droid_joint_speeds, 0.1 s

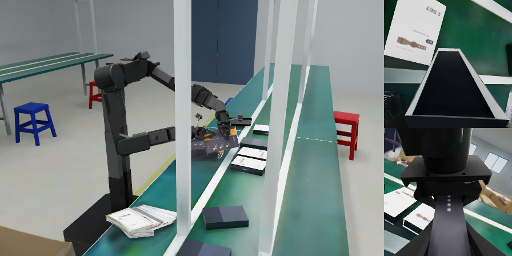R joints -14 6 32 -90 14 -18 19, 527 -60 188, 99 15 -1, 15 -91 38, 34. L joints 63 -1 -63 60 87 55 -48, 600 -53 174, 35 -34 -87, 13 -90 41, 42. Camera 993 -1665 832, -32 88 -34, 94 34 0

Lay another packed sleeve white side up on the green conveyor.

[0.02, 0.00, -0.01, -0.02, -0.01, 0.00, 0.02, 1.00, 0.03, -0.13, 0.01, 0.31, 0.01, 0.23, -0.10, 0.40]
